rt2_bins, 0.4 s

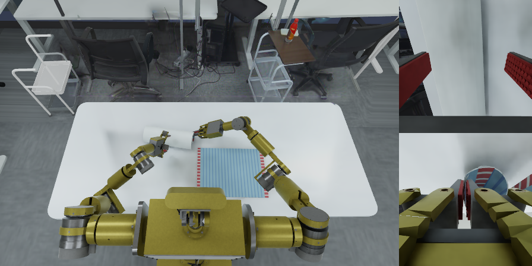R 605 14 54, 14 77 -62, -98 17 0, 3. L 523 171 82, 55 -27 -79, -77 22 -61, 83. Camera -111 -1 1320, 49 -1 -87, 1 -100 2

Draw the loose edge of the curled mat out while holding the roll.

0 128 128 128 128 128 128 255 138 133 128 121 93 145 0
